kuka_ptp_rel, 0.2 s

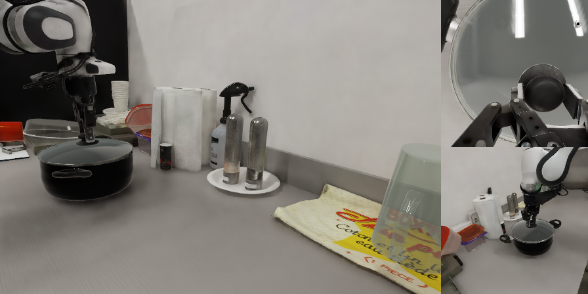R joints 13 15 3 -130 -5 148 27, 529 160 147, 6 2 -100, 9 100 2, 45. Camera 264 -620 329, 68 68 -25, 72 -70 5

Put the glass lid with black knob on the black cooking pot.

PTP_REL {A1 -0.01, A2 0.31, A3 0.07, A4 0.20, A5 -0.16, A6 -0.08, A7 0.21}
GRIP(4.7)
